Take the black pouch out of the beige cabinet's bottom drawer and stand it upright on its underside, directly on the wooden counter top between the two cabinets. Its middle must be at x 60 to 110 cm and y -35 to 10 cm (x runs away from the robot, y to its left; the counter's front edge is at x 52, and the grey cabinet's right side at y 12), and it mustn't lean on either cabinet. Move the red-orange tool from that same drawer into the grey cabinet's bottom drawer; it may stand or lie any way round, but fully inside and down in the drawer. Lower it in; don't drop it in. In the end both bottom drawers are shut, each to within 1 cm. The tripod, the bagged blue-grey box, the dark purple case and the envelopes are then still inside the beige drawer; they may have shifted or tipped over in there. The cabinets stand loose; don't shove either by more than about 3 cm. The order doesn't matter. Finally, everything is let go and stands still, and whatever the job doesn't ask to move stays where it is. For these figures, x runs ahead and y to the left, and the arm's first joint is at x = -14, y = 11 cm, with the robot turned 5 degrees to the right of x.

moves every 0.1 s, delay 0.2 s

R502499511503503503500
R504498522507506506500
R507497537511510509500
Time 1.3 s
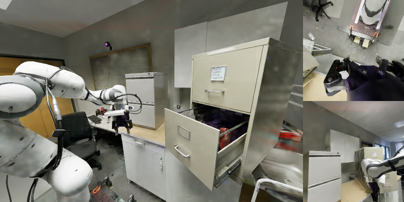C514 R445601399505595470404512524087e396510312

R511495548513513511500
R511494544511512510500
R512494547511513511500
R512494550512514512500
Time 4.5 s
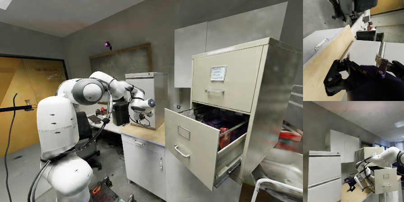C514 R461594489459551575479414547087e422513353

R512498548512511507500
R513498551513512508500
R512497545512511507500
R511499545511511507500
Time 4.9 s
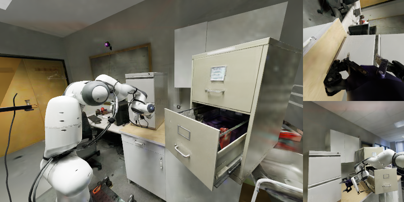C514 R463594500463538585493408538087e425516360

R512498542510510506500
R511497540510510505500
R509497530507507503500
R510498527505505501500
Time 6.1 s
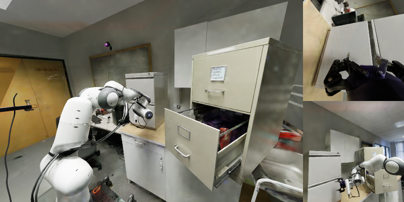C514 R468594520474519595510403522087e430525372

R505498513
R505497510
R504497509
R503497508
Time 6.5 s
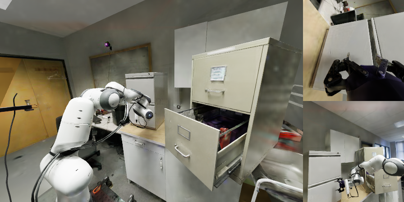C514 R468594522474518595510403521087e430526374

R502497507
R501499505
R501500502
hold
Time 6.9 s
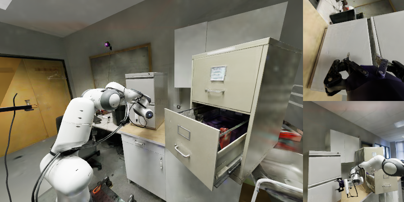C514 R469593524475517595510403520087e431527375

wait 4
R503501505
R505502509
R506502511
R506503512
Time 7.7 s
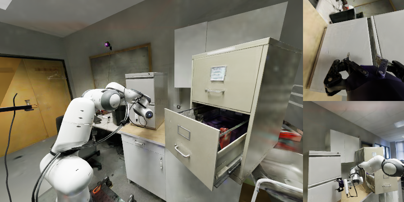C514 R469593525476517595510403520087e431527376

R506503512
R505502512
R505502512
R505501511
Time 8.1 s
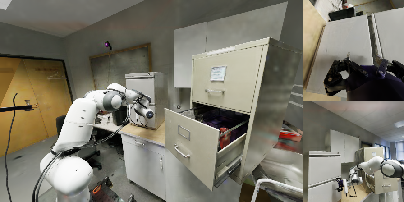C514 R471593528476517596510402519087e432529378

R504501511
R503502510
R501502507
R499502505
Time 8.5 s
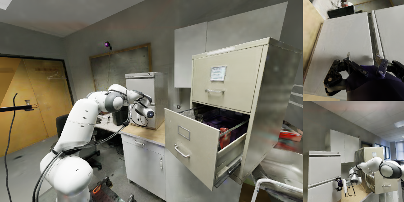C514 R473593530477516596509402518087e433531379

R498502503
R498502502
R498502501
R498502501497499501500
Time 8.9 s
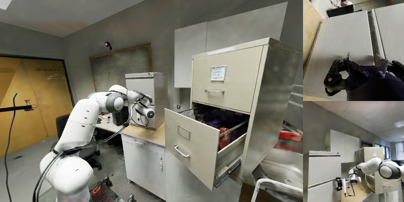C514 R474593532477515596509402518087e433532380

R498502500
R498501500
hold
hold
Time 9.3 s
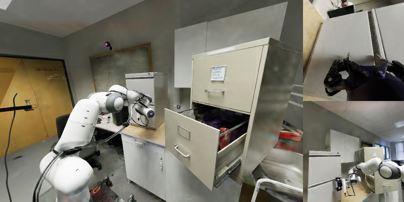C514 R473594532476517596510403520087e433532381

hold
hold
R501508499
R500515499
R499529498
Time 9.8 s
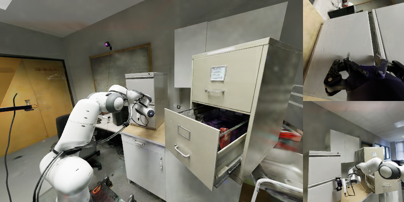C514 R473594532476518595510403521087e433533381

R498542497
R498543497
R497546494
R495550491
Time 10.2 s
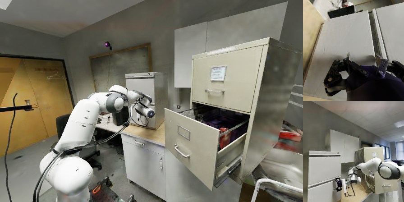C514 R473595532476517596510403520088e433533381

R492550483
R488550475497500499500
R483550465496500499500
R479550456495500499500
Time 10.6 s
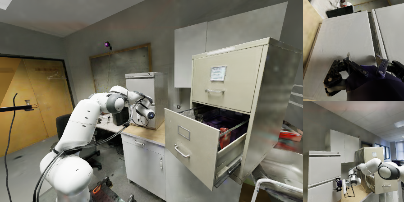C514 R473594532476514596511402517088e434533381

R473550445494499499500
R475550448494499499500
R478550453494499499500
R475550449494499499500
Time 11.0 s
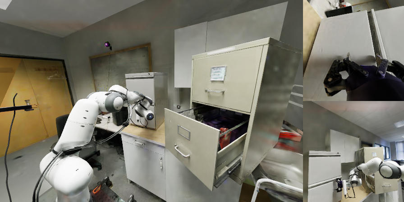C514 R471594529477512596511402515088e433531379

R479550455493499499500
R474550446493500499500
R477550451493500499500
R473550443494500499500
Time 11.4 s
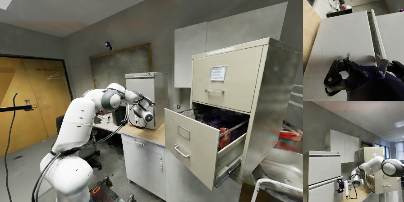C514 R468594524476512596511402515088e431527375

R476550449494499499500
R479550455494499499500
R481551459493500499500
R477551451493500499500
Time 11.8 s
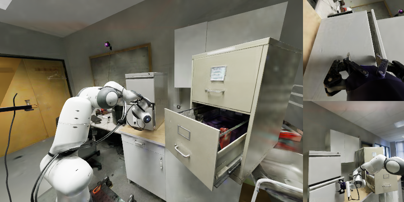C514 R465594517476512596511402515088e429524371

R478551454493500499500
R473551444493500499500
R476551449493500499500
R479551455493500499500
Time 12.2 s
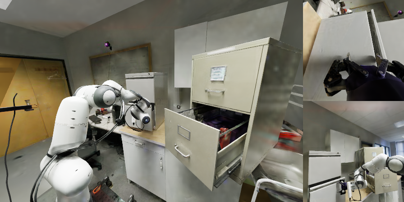C514 R463594513476512596511402515088e428521368

R480551458493500498500
R477551450494500498500
R478551453494500498500
R473551443493500498500
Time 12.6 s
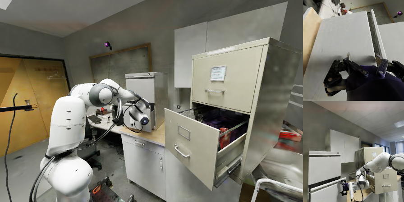C514 R460594508476512596511402515088e426518364

R476551449493500498500
R479551454493500499500
R481551458493500499500
R477551450493500499500
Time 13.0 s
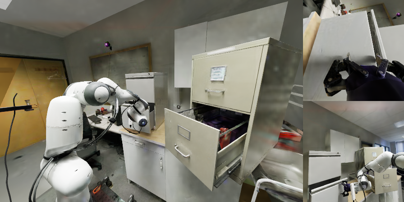C514 R458594503476511596511402514088e424516360

R479551453493500498500
R473551443493500498500
R476551448493500498500
R479551454493500498500
